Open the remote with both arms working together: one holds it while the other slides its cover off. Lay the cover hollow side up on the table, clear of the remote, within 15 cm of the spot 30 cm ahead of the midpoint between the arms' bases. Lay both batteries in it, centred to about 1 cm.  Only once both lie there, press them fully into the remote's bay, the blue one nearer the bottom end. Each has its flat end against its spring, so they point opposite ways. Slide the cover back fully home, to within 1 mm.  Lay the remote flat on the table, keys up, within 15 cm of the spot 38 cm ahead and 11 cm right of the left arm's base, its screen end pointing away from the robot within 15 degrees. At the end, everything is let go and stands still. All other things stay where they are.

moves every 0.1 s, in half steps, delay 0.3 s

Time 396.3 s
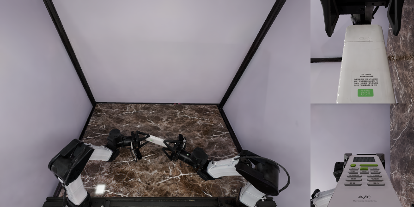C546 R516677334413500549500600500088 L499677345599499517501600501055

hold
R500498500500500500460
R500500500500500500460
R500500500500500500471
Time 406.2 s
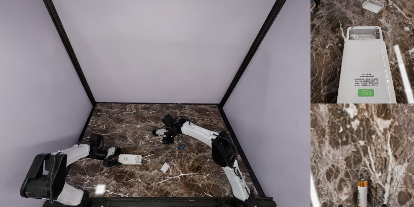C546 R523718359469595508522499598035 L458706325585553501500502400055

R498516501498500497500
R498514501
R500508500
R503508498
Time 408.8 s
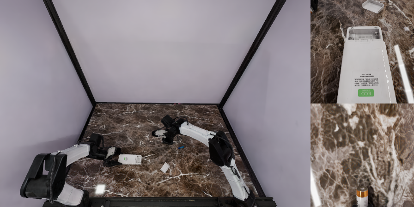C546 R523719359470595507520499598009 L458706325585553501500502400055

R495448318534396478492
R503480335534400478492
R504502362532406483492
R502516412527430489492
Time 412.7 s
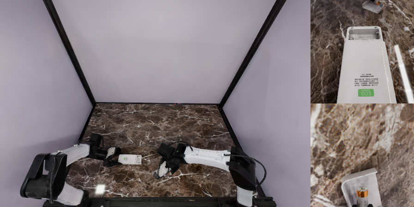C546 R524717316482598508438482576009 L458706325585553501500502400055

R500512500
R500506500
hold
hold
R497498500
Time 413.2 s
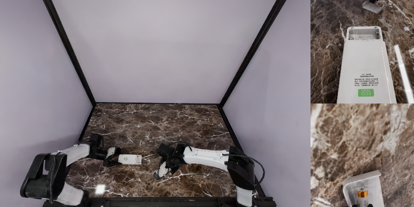C546 R525719316484598508437484576009 L458706325585553501500502400055

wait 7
R498496501501500502514
R498496501501500502505
R495484504504500505500
R495474504503500508500
R494460505506500511500
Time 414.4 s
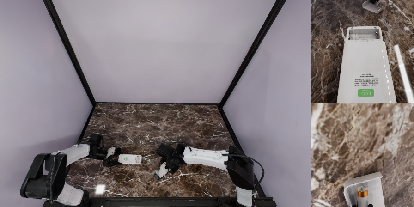C546 R525719315484598508437484576014 L458706325585553501500502400055

R491444505508500514500
R489434506508500517500
R489430506508500517500
R499446511503518513500
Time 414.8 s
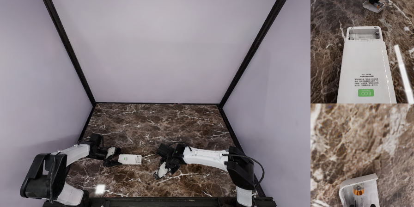C546 R524718316482598508437482576014 L458706325585553501500502400055

R507460515499536508500
R518468526491568507520
R527466537486594508520
R535462551485622510514
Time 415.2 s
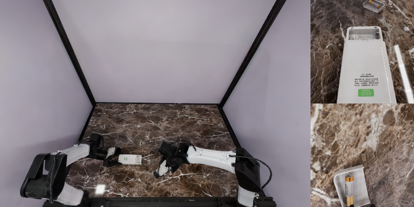C546 R523712316477597511439477576014 L458706325585553501500502400055

R540458560483642511500
R543460565484656512500
R548468561484662512500
R552476561484664512500
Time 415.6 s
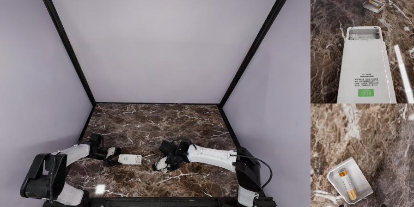C546 R525711319480597513473482595033 L458706325585553501500502400055

R554484559486666511500
R555492561489666511500
R557498560490666510500
R557500557494666512500
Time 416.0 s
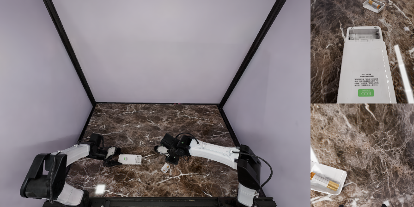C546 R529707327486597519543489590033 L458706325585553501500502400055

R558498558497668512500
R557496560503668513500
R558496561505668513500
R561496559510666513500
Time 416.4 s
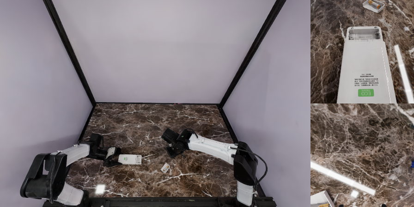C546 R534706335495598520593497537033 L458706325585553501500502400055

R563498558511666511500
R561504552512652509500
R557510547512638506500
R551516533509608498500
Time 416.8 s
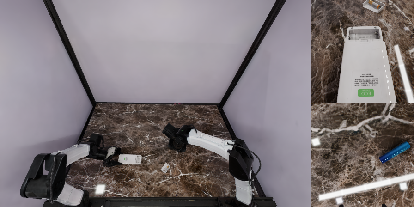C546 R539706343504598521593505463033 L458706325585553501500502400055

R548520523506584495500
R540512515504556492500
R534502511504536492500
R530496509504522492500
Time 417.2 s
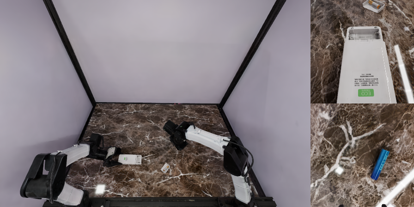C546 R543709350511597521556511418033 L458706325585553501500502400055

R529492511502514493500
R527492509501510492500
R526492510501508492500
R523494510501508492500
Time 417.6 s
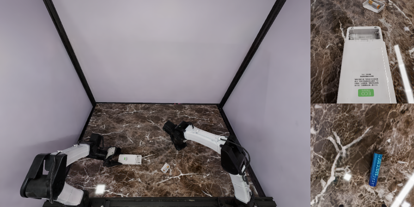C546 R545711350514597519542512410033 L458706325585553501500502400055

R517498505501504494500
R510502500
R505504496
R500504497
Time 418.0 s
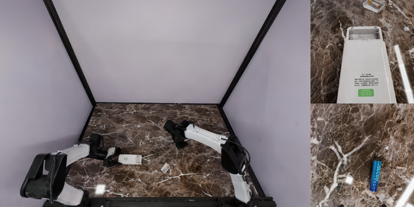C546 R547709352517596520539512409033 L458706325585553501500502400055

R500504497
R500504497
R500504497
R499504498
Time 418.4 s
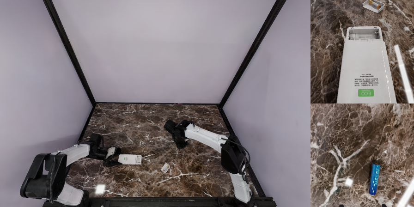C546 R548709352519596520538511408033 L458706325585553501500502400055

hold
R499504498
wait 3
R502522499496492495500
R503538498494488492500
R504546499493484491500
R506544498493488491500
R504534499495492494500
R503522500498494497500
R504518499498496497500
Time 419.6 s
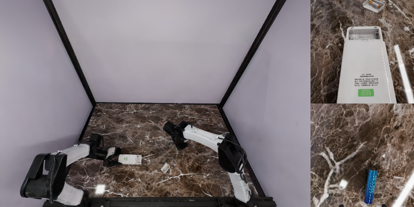C546 R549714351522596517542506409033 L458706325585553501500502400055

R503518498
R503520498498498497500
R503518498
R504518499496498495500
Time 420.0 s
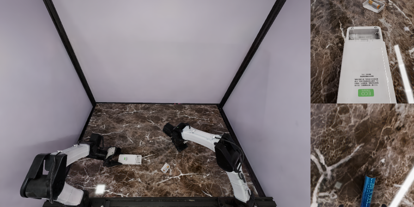C546 R550718351524596515544503410033 L458706325585553501500502400055

R505516496
R503512498
R503506500
R503506500
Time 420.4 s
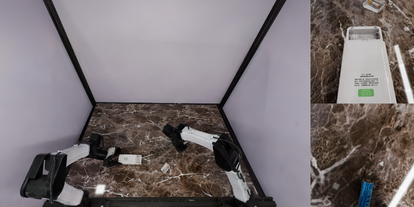C546 R550721350525596513544501410033 L458706325585553501500502400055

R503506500
R503506500
R503506500
R503506500
R503506500
R503506500
R503506500
R503506500
R502504499
R503504500
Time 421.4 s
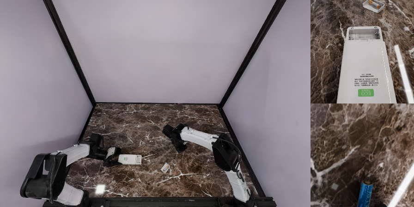C546 R550721350525596513545501410033 L458706325585553501500502400055

R503506500500500497467
R503506500500500497467
R498492501501500502481
R494480502504500505493
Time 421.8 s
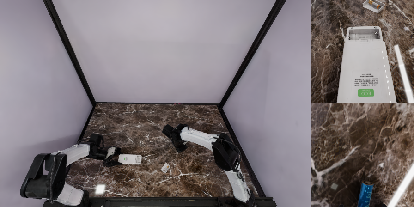C546 R550721350526596513545500411027 L458706325585553501500502400055

R491460505507500509493
R486440508511500514493
R482436504505484513493
R476432498503466513493
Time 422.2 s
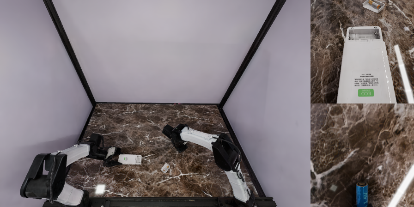C546 R551721350527595514545500411008 L458706325585553501500502400055

R465424487493432513493
R456420476485406514493
R446416466480378513493
R437416455478358514493
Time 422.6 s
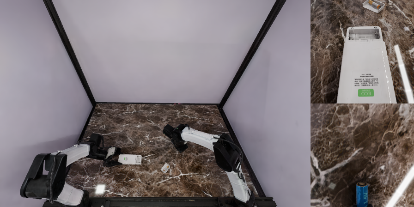C546 R551720350525596515555499416008 L458706325585553501500502400055

R430422446478344514493
R427426443480336516493
R427436443484332518493
R429442441488330520493
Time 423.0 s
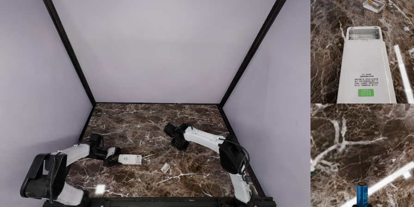C546 R547715346517598514587492452008 L458706325585553501500502400055

R429448441493328523493
R424446445499328528493
R421446445503328533493
R418444447508328537493
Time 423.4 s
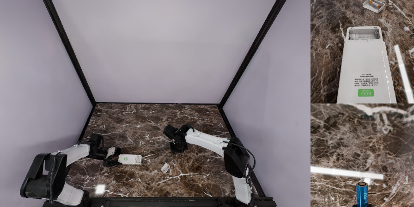C546 R541713338506599509596492526008 L458706325585553501500502400055

R415444447512328539493
R417444446516328543493
R417448446520330545493
R418450444523334548493
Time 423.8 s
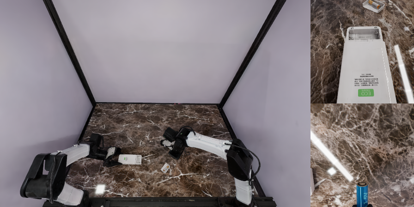C546 R537713331494600503551500586009 L458706325585553501500502400055

R421458450524352547493
R424466455524368547493
R432474465519400544493
R439478474515426539493
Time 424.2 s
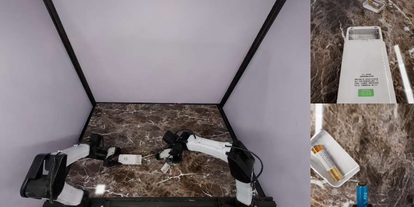C546 R531715324483599497478499598009 L458706325585553501500502400055

R445468482509454534493
R449460484505472529493
R456458483500482523493
R462458481499488521493
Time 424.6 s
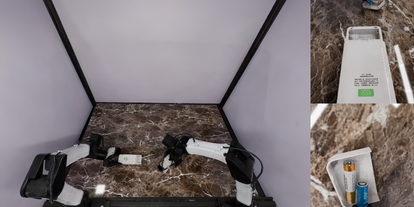C546 R528719321476597494438489578009 L458706325585553501500502400055

R464458480498490520493
R464460480496492518493
R468460482496492518493
R475462487497496515493
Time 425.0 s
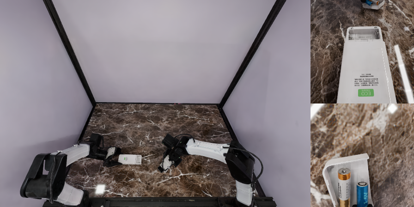C546 R527719322473596494433485573009 L458706325585553501500502400055

R482468496499498511493
R490478503501500507493
R494490505
R495496507
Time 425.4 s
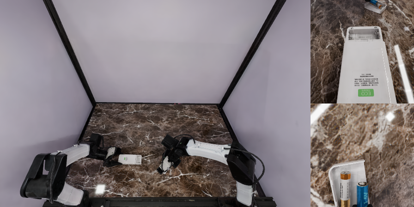C546 R523716319468594491432483571009 L458706325585553501500502400055

R496496508
R498496507
R499498506
R501502504
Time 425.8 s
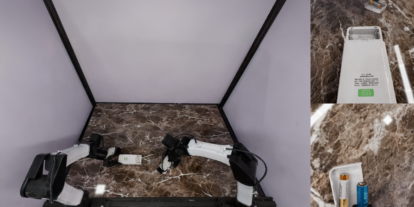C546 R522714318466593491432482571009 L458706325585553501500502400055

R502502503
R502504503
R504504502
R504506502
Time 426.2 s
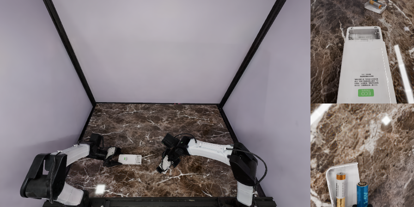C546 R522714319465593491432481571009 L458706325585553501500502400055

R504506502
R501506492
R496506482499498498493
R498506484
R499506486
R501506489
R501506492
R503514490499500496493
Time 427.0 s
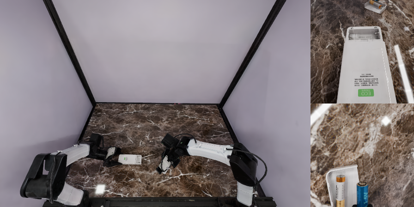C546 R521714318465593491431481570009 L458706325585553501500502400055

R505520491498500494493
R507526492497500492493
R508530494497502492493
R511534494495502491493
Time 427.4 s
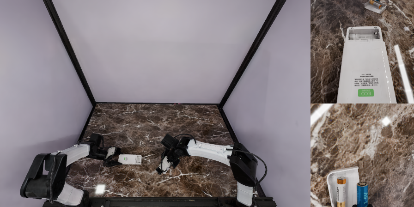C546 R521714317465593491431481570009 L458706325585553501500502400055

R512540493494502489493
R512544493494502489493
R512540493494502489493
R511532494495502491493
R509528495497502492493
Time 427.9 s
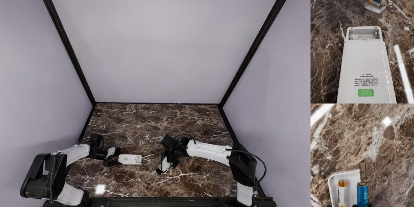C546 R521715317466593490431482570009 L458706325585553501500502400055

R509526495497502492493
R509526495497502492493
R509526495497502492493
R509524495498502494493
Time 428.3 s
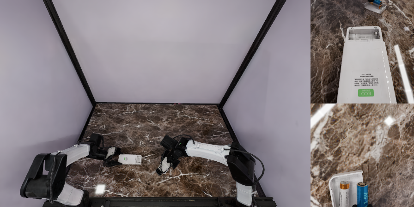C546 R521716317467594490430483570009 L458706325585553501500502400055

R508516497
R505508496
R505504496
R503502498
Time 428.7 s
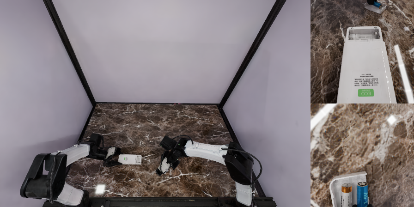C546 R522718317469594489431485570009 L458706325585553501500502400055

hold
hold
hold
hold
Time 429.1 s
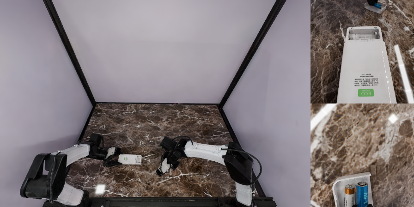C546 R522719316470595489431486571009 L458706325585553501500502400055

R498496501500500500514 L525502519500510500490
R498496501500500500506 L548504536499520498490
R497484502501500504505 L589504568500532497490
R494472505503500508500 L616504592503538498490
R492458506506500511500 L631502603505538496490
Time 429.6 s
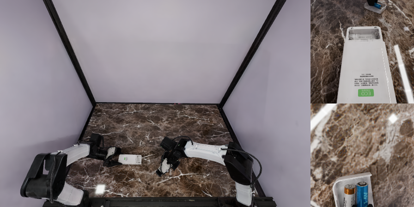C546 R522719316470595489431486571013 L459707325585553499498501400055

R489444509508500514500 L640502601502534496490
R489432509510500515500 L641506583498534497490
R489430509510500515500 L643508566494536499490
R493456508501500502500 L637510545493536501490
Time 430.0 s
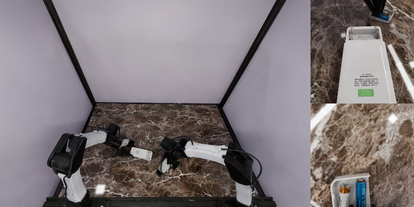C546 R522719316469594489431485571015 L478708339583552482477504403055

R497480505492500486500 L629510529491536502490
R501502504481500466500 L602512514491530502490
R502522506473500453500 L583514506490526503490
R518536496469500448500 L548520496490518503490
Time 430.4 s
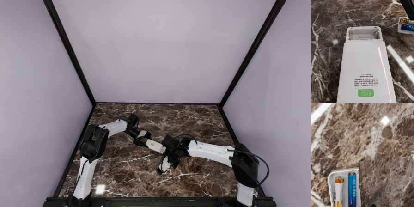C546 R521712317465593492431481570015 L502711352579552468459506409055

R533534487469500448500 L527524492490512503490
R538514480476500460500 L507528487490508503490
R532496483485500474500 L503524490493504501490
R525488486490500485500 L502520493
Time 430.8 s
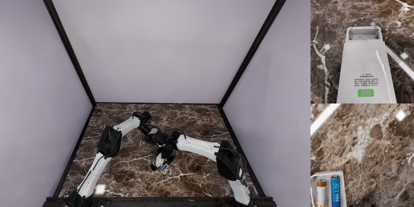C546 R517716320480597483430497571015 L516714356574553458448505415055

R518488491495500491500 L502516493
R509490495496500495500 L503512495
R504490499 L503512495
R503490500 L503512495
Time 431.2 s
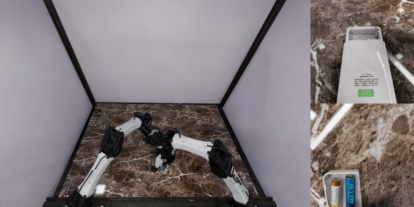C546 R521717318491597476430511571015 L516717355572553456447502415055

R501492502 L503512495
L503512495
R504504499 L503512495
R501504502 L503510495
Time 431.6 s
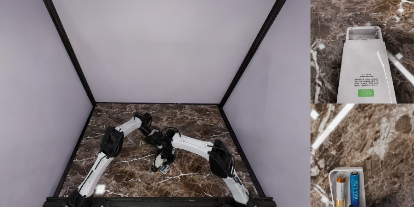C546 R521716318492597476430512571015 L516717355572553456447502415055

R500504503 L503506495
R500504503 L503502498
L503502498
hold
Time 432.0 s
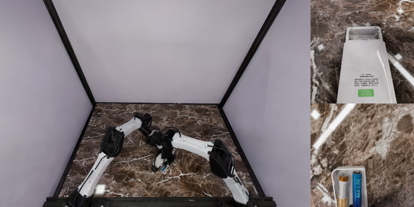C546 R522715318493597475430513571015 L516718355572552455447501416055

hold
hold
hold
R503510498499498498500
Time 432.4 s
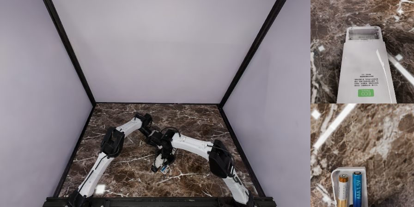C546 R522716318494597475430514571015 L516719355573552455446502416055

R506518495498498497500
R508522494
R508524494496498495500
R508526494496498495500
R509526493496498495500
R509526493496498495500
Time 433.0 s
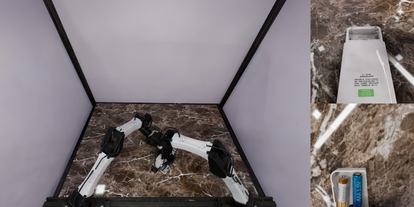C546 R522717318494597475431515570015 L516719355573552455446502416055

R508524494496498495500
R508524494496498495500
R506522495
R506518495
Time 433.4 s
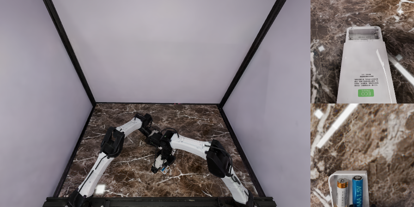C546 R522719317496596473431517570015 L516719355573552455446502416055

R506518495
R504516499
R503508500
R502506499
R502506499
R502506499
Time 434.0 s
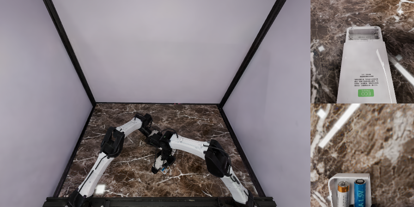C546 R523721317498596472431519570015 L516719355573552455446502416055

R502506499
R502506499
R502506499
R502506499
R502506499
R502506499
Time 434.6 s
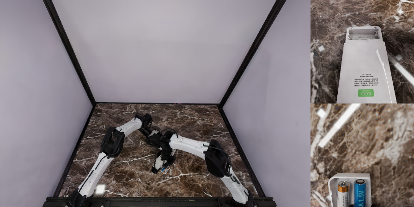C546 R523721317498596472431519569015 L516719355573552455446502416055

R502504499
R502506499500500500486
R502506499500500500486
R500492500501500502492
R498478501504500505493
R494458505507500509493
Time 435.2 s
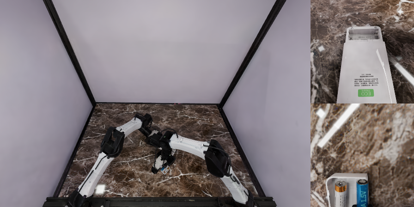C546 R523721317497596472430518569009 L516719355573552455446502416055

R491436507511500514493
R487414510515500519493
R484392512517500525493
R500398533524496524493
R519414546529492521493
R549436579540484512493
